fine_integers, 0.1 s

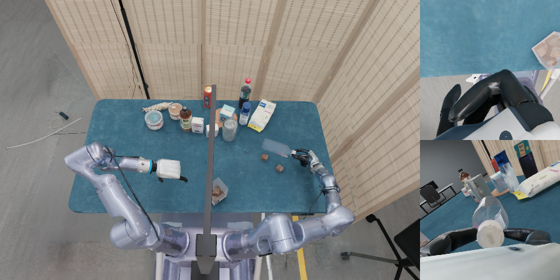R 483 -432 101, 50 86 -12, 73 -49 -48, 32, tips -10 97 112, -24 125 139, -27 79 86, -39 82 70, -56 79 65. L 272 163 187, -24 -4 -97, -1 -100 5, 96, tips 14 75 133, 26 159 138, 30 80 88, 41 82 68, 57 79 64. Camera -136 0 1289, 50 0 -87, 4 -100 2
48280,-43206,10093,-17672,-4875,-11661,3153,-1034,9719,11233,-2442,12509,13866,-2688,7889,8649,-3927,8234,7039,-5586,7856,6459,27185,16315,18714,30721,-169,-3796,9606,1366,7519,13328,2608,15911,13757,3027,7975,8778,4071,8239,6815,5750,7883,6417

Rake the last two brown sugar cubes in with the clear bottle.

48442,-43309,12018,-18218,-5669,-11307,0,-1045,9695,11277,-2441,12448,13852,-2688,7889,8649,-3927,8234,7039,-5586,7856,6458,27191,16310,18718,30721,-174,-3800,10100,1364,7537,13319,2613,15878,13767,3026,7976,8775,4069,8240,6810,5749,7883,6417
